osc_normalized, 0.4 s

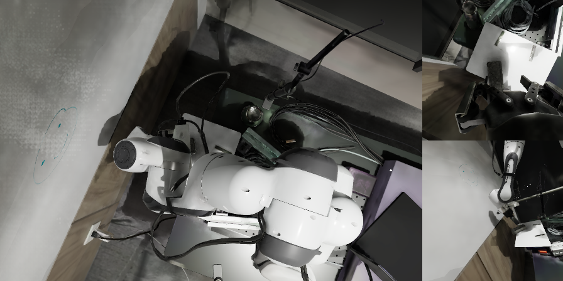R 399 1 120, -28 -13 -95, -44 90 1, 88. Camera 305 -14 1545, 1 -4 -100, -93 -37 0

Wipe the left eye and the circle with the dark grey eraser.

[0.003, -0.002, -0.009, 0.000, 0.000, 0.000, -1.00]
